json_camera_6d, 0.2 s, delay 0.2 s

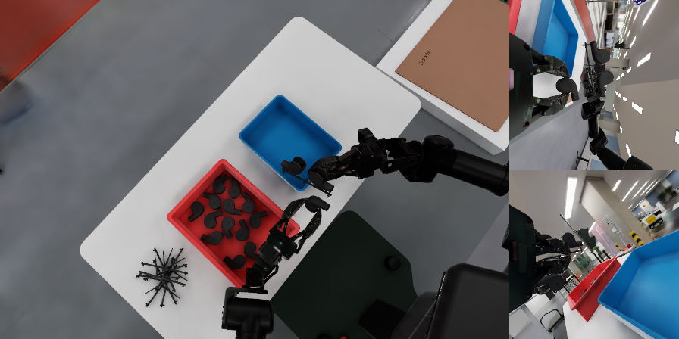R 161 9 890, -97 23 5, 21 77 60, 3. L 162 100 902, 63 -74 24, 77 56 -30, 39. Camera 1098, -2 -23 -97
{"right": {"position": [0.161, 0.009, 0.890], "rotation": [-0.097, -0.593, 0.799, 0.211, 0.772, 0.599], "gripper": 0.003}, "left": {"position": [0.162, 0.100, 0.902], "rotation": [-0.081, -0.375, -0.923, 0.770, 0.565, -0.297], "gripper": 0.039}}

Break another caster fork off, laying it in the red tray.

{"right": {"position": [0.161, 0.008, 0.890], "rotation": [-0.096, -0.593, 0.799, 0.212, 0.772, 0.599], "gripper": 0.000}, "left": {"position": [0.121, 0.120, 0.913], "rotation": [0.169, -0.558, -0.813, 0.768, 0.591, -0.246], "gripper": 0.027}}
